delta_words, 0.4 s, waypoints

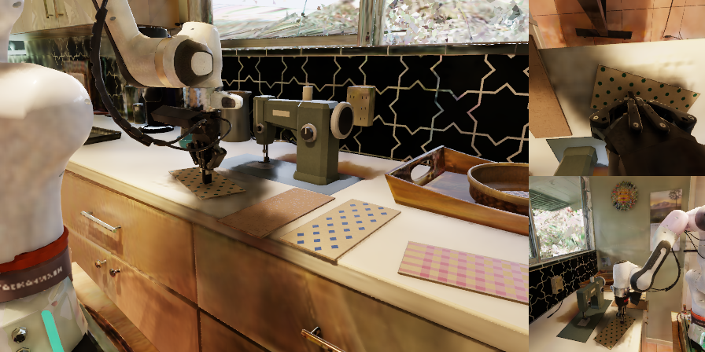R -138 272 867, 0 100 1, -71 0 71, 0. Camera 293, 0 29 96, 100 0 0

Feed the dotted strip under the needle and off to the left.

R right 2 down 26 away 5 tipaway 0 close 1
